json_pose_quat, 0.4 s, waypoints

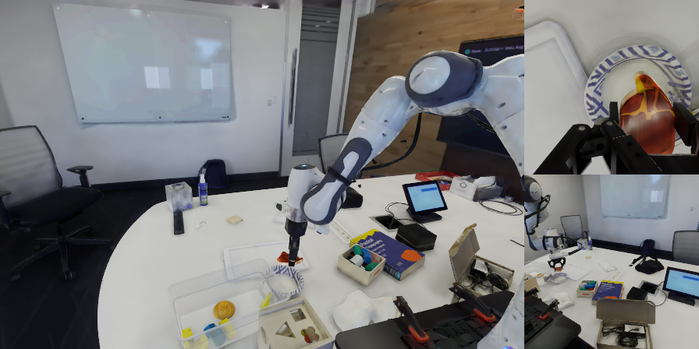R 508 263 123, -1 3 -100, -90 43 2, 54. Camera -165 592 720, 89 -28 -36, -28 -96 3
{"arm": {"position": [0.508, 0.263, 0.123], "rotation": [0.003, -0.534, 0.845, 0.016], "gripper": 0.054}}

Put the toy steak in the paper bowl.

{"arm": {"position": [0.511, 0.279, 0.065], "rotation": [0.013, -0.541, 0.841, 0.010], "gripper": 0.014}}
